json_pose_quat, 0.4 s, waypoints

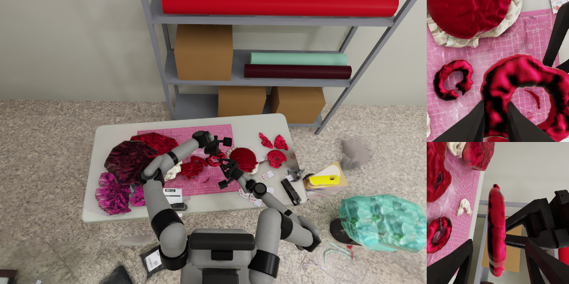R 440 -10 168, 65 74 -17, 11 13 99, 53. L 498 17 159, -11 -29 -95, -99 4 10, 20. Camera -91 24 1344, 49 1 -87, 2 -100 0
{"right": {"position": [0.440, -0.010, 0.168], "rotation": [0.225, 0.268, 0.717, 0.604], "gripper": 0.053}, "left": {"position": [0.498, 0.017, 0.159], "rotation": [0.143, 0.691, -0.705, 0.068], "gripper": 0.020}}

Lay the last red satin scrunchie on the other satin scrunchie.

{"right": {"position": [0.439, -0.010, 0.167], "rotation": [0.224, 0.268, 0.719, 0.601], "gripper": 0.010}, "left": {"position": [0.500, 0.017, 0.161], "rotation": [0.143, 0.692, -0.705, 0.067], "gripper": 0.008}}
